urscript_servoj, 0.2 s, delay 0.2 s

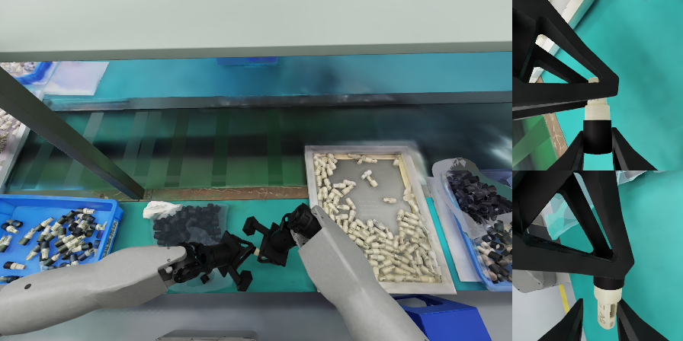R joints -31 -59 49 94 -15 -44 77, 476 -266 102, -25 50 -83, 86 -28 -43, 27. L joints 55 22 -89 -94 -10 20 31, 495 -227 106, 23 -67 -70, -64 44 -63, 22. Camera 398 -261 806, 45 1 -89, -1 -100 -2
servoj([-0.5463, -1.0238, 0.8601, 1.6423, -0.2588, -0.7614, 1.3495]) # right
rq_move(180) # right
servoj([0.9598, 0.3799, -1.5467, -1.6423, -0.1780, 0.3467, 0.5388]) # left
rq_move(193) # left

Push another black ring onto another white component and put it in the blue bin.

servoj([-0.5490, -1.0289, 0.8632, 1.6412, -0.2479, -0.7681, 1.3493]) # right
rq_move(175) # right
servoj([0.9615, 0.3879, -1.5463, -1.6464, -0.1761, 0.3466, 0.5390]) # left
rq_move(207) # left
